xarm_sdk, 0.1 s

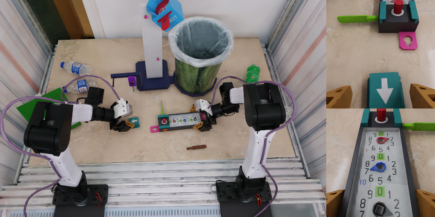R 308 -144 23, -8 85 -52, 100 9 0, 68. L 307 129 42, 14 -79 -60, -99 -15 -3, 55. Camera -168 -5 967, 49 0 -87, -2 -100 -1
right.set_servo_cartesian([307.9, -143.6, 23.0, 179.7, -58.6, 95.6])
right.set_gripper_position(623)
left.set_servo_cartesian([306.8, 129.1, 41.9, -177.2, -53.4, -83.4])
left.set_gripper_position(508)

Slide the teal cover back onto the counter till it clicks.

right.set_servo_cartesian([307.1, -144.5, 20.1, 179.7, -58.2, 95.5])
right.set_gripper_position(245)
left.set_servo_cartesian([303.9, 126.3, 22.3, -179.4, -52.2, -80.1])
left.set_gripper_position(511)
